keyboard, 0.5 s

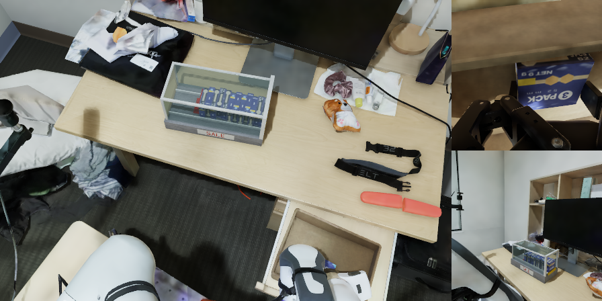R 278 1169 176, 8 90 43, -86 -15 48, 70. Camera 1122, 0 90 43, 100 0 0

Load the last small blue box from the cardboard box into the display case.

> d1 r52 w1 x1
